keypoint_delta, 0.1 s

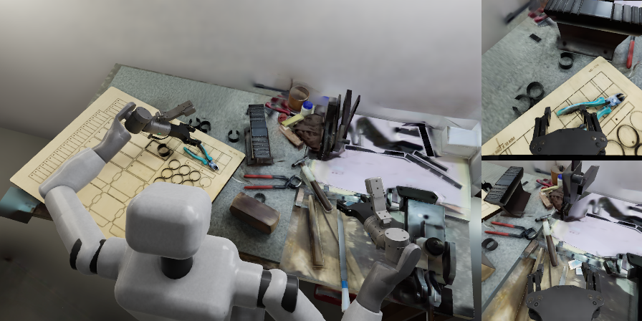R 351 1047 527, -17 57 80, 98 0 20, 72. L -169 1119 831, 65 71 28, 41 0 -91, 56. Camera 1194, 0 84 54, 100 0 0

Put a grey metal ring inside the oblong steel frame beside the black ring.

L534505511500500499500500499
